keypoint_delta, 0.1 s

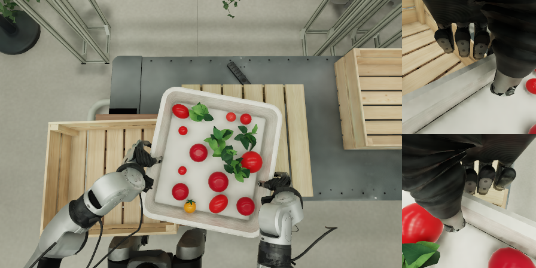R 185 643 -26, -55 81 20, 81 46 35, 30, tips -10 70 140, -8 116 143, -14 81 89, -26 80 83, -44 85 83. L -120 638 47, 65 75 10, -59 42 69, 32, tips -2 72 139, -2 118 140, 6 83 88, 19 85 82, 36 92 81. Camera 1027, 1 99 17, 100 -1 0

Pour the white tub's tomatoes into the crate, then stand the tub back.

R469489501523512520475484501t500499500i500500500 L466493495521483489484510532t500500500i500500500
